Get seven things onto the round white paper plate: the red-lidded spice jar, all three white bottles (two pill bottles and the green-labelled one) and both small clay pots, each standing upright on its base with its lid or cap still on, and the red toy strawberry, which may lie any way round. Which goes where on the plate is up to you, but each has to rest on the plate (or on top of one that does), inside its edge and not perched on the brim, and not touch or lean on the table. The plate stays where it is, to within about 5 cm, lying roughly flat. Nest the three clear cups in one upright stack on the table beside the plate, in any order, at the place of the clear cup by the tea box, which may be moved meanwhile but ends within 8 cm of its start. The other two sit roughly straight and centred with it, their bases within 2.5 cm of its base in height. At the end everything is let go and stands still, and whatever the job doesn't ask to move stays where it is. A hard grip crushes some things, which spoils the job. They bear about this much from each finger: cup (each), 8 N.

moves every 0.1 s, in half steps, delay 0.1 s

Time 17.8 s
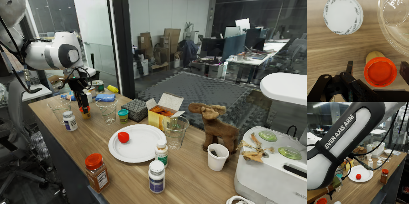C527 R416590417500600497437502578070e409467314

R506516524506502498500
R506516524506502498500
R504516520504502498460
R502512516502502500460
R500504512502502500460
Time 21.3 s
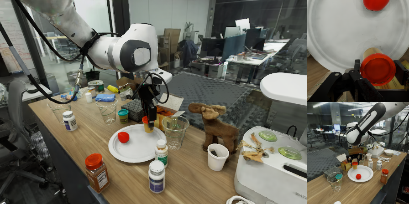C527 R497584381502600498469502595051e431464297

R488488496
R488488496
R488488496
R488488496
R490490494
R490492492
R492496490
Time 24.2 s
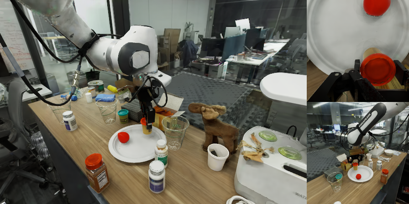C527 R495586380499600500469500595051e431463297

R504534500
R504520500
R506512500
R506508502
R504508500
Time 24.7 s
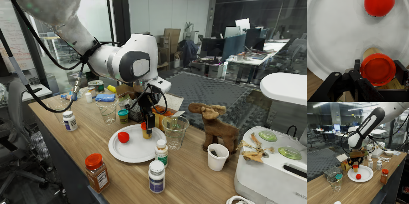C527 R495591380499600500469500595051e432465298

R504508502
R504508500
R504508500
R504508500
R504506500
R504504498
hold
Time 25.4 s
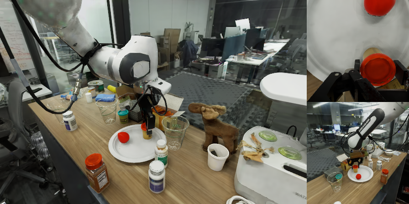C527 R495592380499600500469499595051e432466298

hold
hold
R500488498498498498514
R498476496498498498513
R480444504498494498513
R460412512498490500507
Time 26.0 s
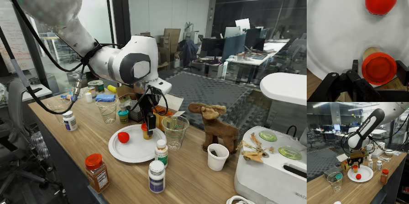C527 R496591380500600501469499595060e432465298

R418382534498478500466
R380366552496468502466
R352382565496458502469
R338406569494454502479
R338438569494452500488
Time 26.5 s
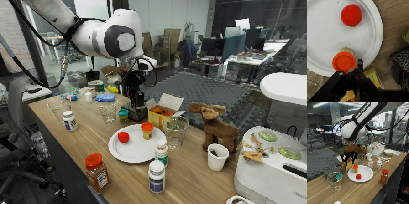C527 R481573392501600502453498588038e424459297

R342458569494452500500
R360484563494456500500
R376502557494460500500
R416512540494472500500
R450518526494480502500
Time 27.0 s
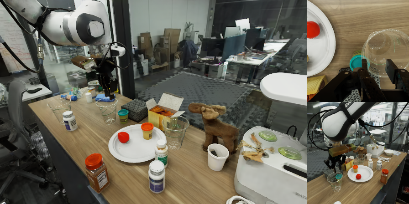C527 R452567407501600502430499571030e416456300

R480514512494490502500
R496508504496494502500
hold
hold
hold
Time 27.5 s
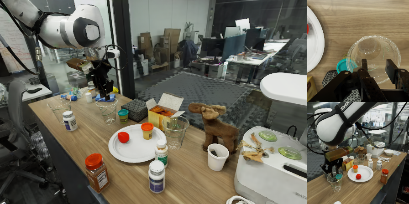C527 R448569409501600501425500567030e415458302

hold
hold
hold
hold
hold
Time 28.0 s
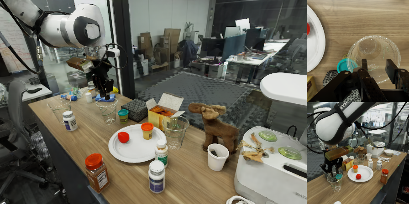C527 R448569409500600500425500566030e415458302

hold
hold
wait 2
R500516500
R502532502
R504560504
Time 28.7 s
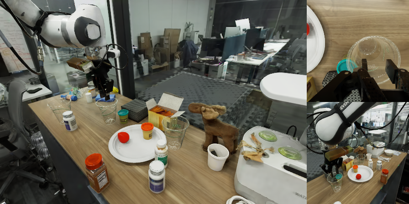C527 R448570409500600500425500566030e416459303

R506582508
R508582512
R508574514
R510548512
R510526512
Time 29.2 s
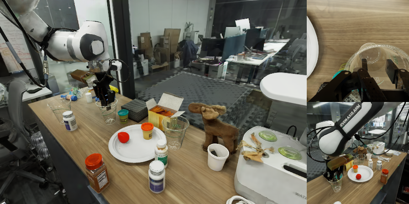C527 R447583408499600498424500565030e418463306

R510508512504504496500
R508506508502504496500
R506508506502504496517
R506508506502504496517
R506506504502504496522
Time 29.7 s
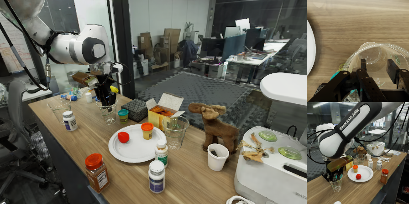C527 R448584409499600498424500565037e419465307

R506506504502504496513
R504504504502504496505
R504502504
R502490500
R502476498
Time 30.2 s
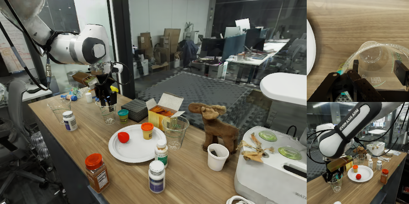C527 R448584410499600498425500566054e419465307

R500448496
R500422492
R502384486
R506358480
R536342460
R566338440
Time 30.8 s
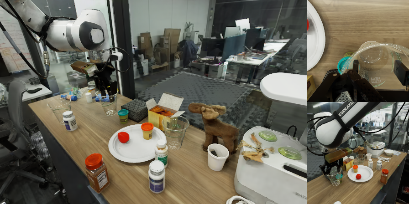C527 R451570410502600499425502566054e417460303

R606370416
R634404401502500506500
R646448395502500506500
R646478397502500508500
R640492401502498506500
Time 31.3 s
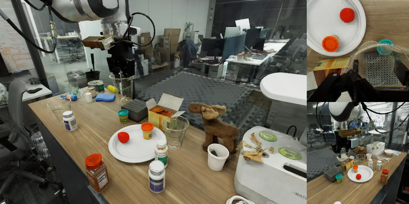C527 R476549395503600499426503567054e419453293

R636494405502498506500
R636492411502498506500
R640492417502498506500
R634502427504498506500
R626512437504498506500
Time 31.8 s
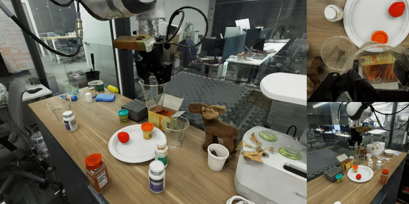C527 R506549375503600497426504567054e427454288

R588522460504498506500
R556524482504498506500
R522516502504498506500
R502506514504498506500
R494496514504498504500
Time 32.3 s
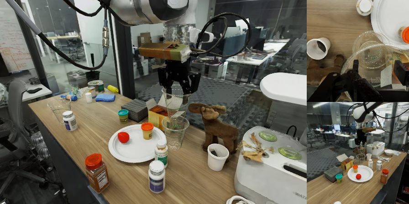C527 R521553365502600497426503567054e434459287

R492492514504498504500
R492492512504498504500
R490494512504498504500
R492496508
R496498504
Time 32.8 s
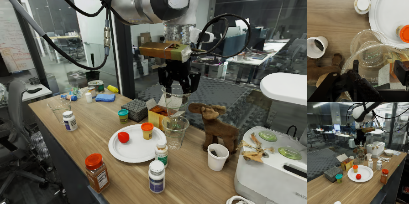C527 R521552367500600499426501567054e434460288

hold
hold
hold
hold
hold
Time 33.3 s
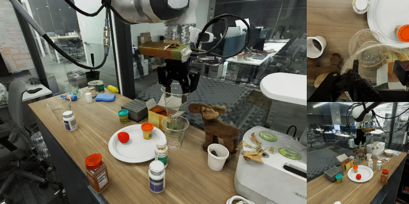C527 R521552367500600499425501567054e434460288

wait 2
R500504500
R500510500
R500536500
R500560498
R502588498
R506606500
R506610500
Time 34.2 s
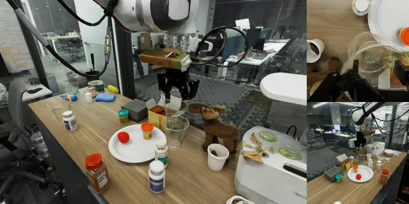C527 R520560367498600498426500567054e436462289

R506608500
R506588500
R504570500
R504542502
R504524502504498496500
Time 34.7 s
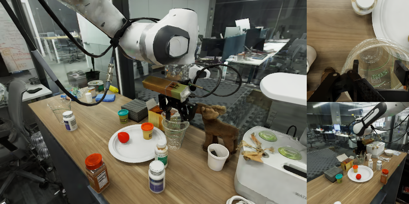C527 R521577366498600498426500567054e440467292

R504510502504498494500
R504504502
hold
hold
R500504498
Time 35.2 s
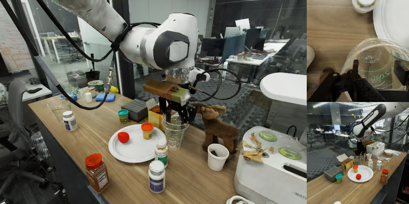C527 R521579367498600499426500567054e440468292

R500504498
R498502496
R498500496
R498496494
R498492494
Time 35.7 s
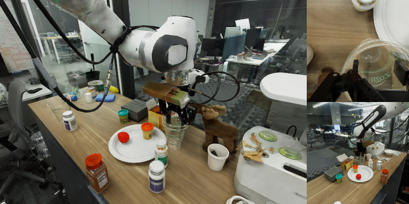C527 R521581367500600500425500567054e440468292

R498492494
R500494496
R500498496
hold
hold
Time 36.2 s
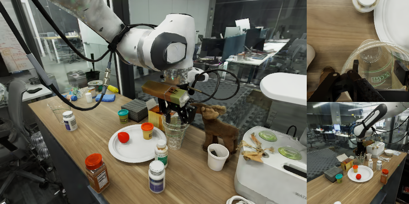C527 R521579366500600500425501566054e439467292

hold
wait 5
R500500504
R500490504500500502475
R500478502500500502475
R496448500500500502478
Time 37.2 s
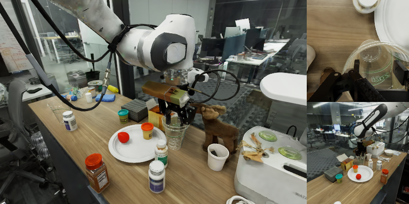C527 R521579366500600500425500566047e439466291

R492418498498500502488
R462404506498496504500
R434400514498492506500
R386428530500484508500
R348458539500478508500
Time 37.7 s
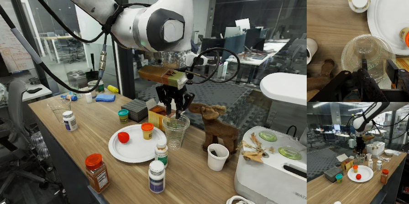C527 R518566369501600501424500564030e435461289

R320484545500474510500
R308496545500472510500
R310498547502474510500
R314496545504474510500
R318494547504476510500
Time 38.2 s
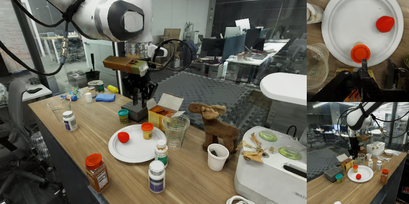C527 R486563380496600500413496550030e425453288

R320494547506476510500
R322494549506476510500
R322494549506476510500
R324494551506476510500
R324494553506476510500
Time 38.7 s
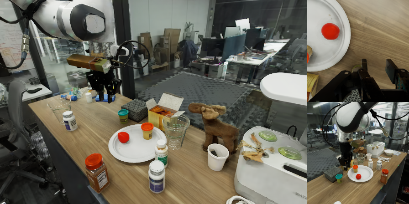C527 R451563391490600500406491533030e416449289

R326494555506476510500
R326494557504476510500
R328496559504478510500
R328498561504478512500
R338518561504480512500
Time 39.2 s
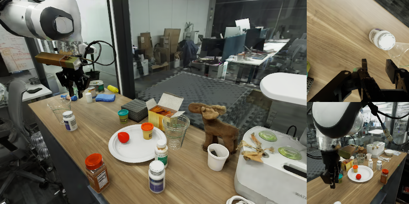C527 R418562400487599500402487514030e409449292

R350538563504482512500
R394544556502488512500
R432544546500494510500
R472530536500500508500
R492516530500502506500
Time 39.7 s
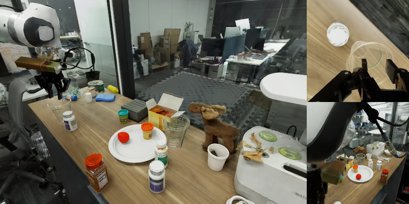C527 R394567406483598500402483502030e405451298

R500506526
R500500522
R500500520
R500502516
R498504514
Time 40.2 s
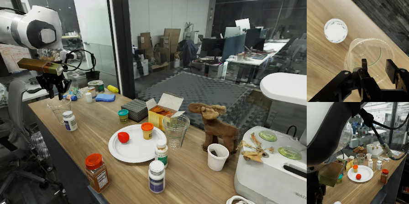C527 R393568409482598500402482502030e406453300

R498504508
R498502504
hold
R496498496
R496496496
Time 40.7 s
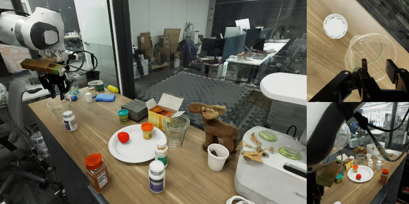C527 R394569411481598500402481503030e407454301

R498496496
R500496496
R500498496
R502498496
R500498496
R500498496
R502510498
R502522498
R504546500
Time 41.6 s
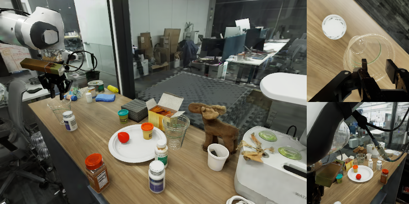C527 R393569410480598500402480503030e407455302

R506570504
R508578508
R510578512
R514562512506498498500
R518544512506498496500
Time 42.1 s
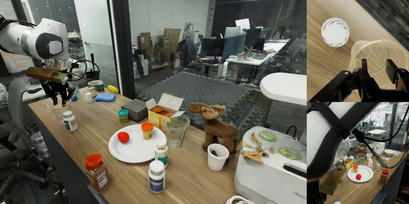C527 R394578409479598498402479505030e408458305

R520530510506496496500
R518522510506496494500
R514518510506494496500
R510516510506494496500
R508516510506494496517
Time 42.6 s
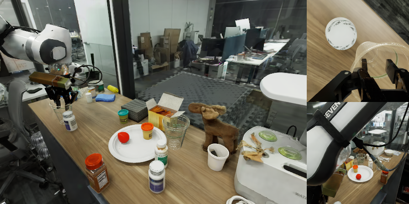C527 R396582410479598498402479506030e409459306

R508516510506496496517
R508514510506496496522
R508514510506496496513
R506510506504496496505
R504504502
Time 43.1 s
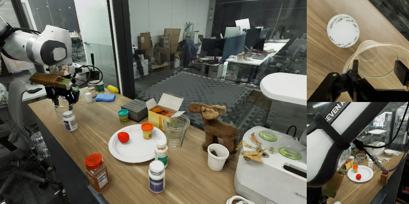C527 R397583411480598500402480505055e409460307

R500490498
R500476494
R500448492
R498418490
R504378484
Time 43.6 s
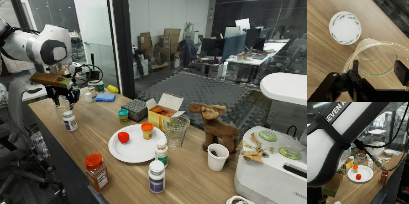C527 R397581411481598501402481503055e409459306

R510348478498502502500
R548330464496510502500
R584328450496516500500
R628362433496522500500
R654398423494526498500
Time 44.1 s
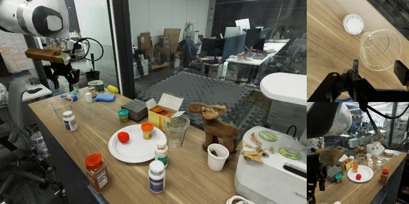C527 R406556410484599502402484508055e407451296

R668444417494528498500
R666476415494530500500
R662492417494530500500
R658496417494530500500
R656492419494528498500
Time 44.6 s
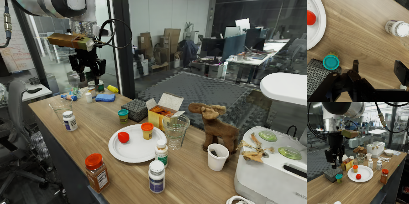C527 R442548397490599503404489527055e410447287

R658488421494528498500
R660484425494528496500
R666484429494528496500
R668486435494528496500
R672492439494528496500
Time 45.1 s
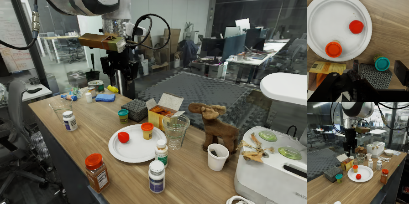C527 R475547383494600503411493545055e417447284

R674498443494528496500
R676500445494528496500
R666508451494528498500
R656512455494526498500
R614520472494520500500
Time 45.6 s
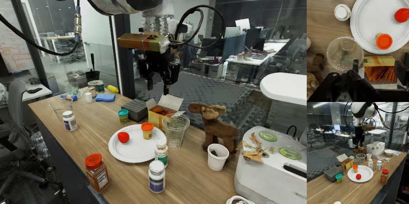C527 R509547370500600502420499561055e426453285

R576524486496514502500
R536516500496510502500
R512506506496506502500
R502496506496504502500
R498492504
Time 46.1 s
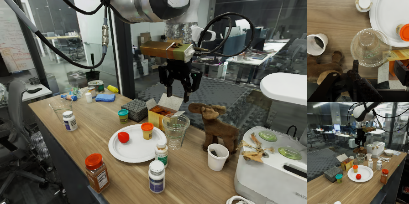C527 R522551366501600501424500565055e433459287

R496492502
R494494502498504504500
R494496502
R496500502
hold
